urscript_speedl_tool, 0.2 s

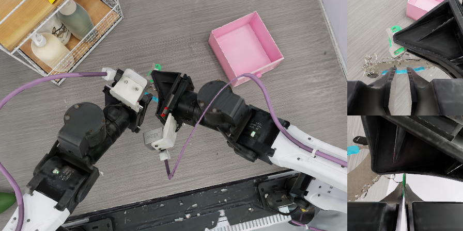R -42 536 182, -86 34 38, -27 -94 22, 4. L -67 553 151, 52 39 76, 82 -1 -57, 14. Camera 764, 0 98 18, 100 0 0

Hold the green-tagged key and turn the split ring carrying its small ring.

speedl(in_tool([0.000, 0.000, 0.000, 0.00, 0.00, 0.00]), a=5) # right
rq_move(255) # right
speedl(in_tool([-0.005, -0.009, 0.028, 0.00, 0.01, -0.01]), a=5) # left
rq_move(210) # left
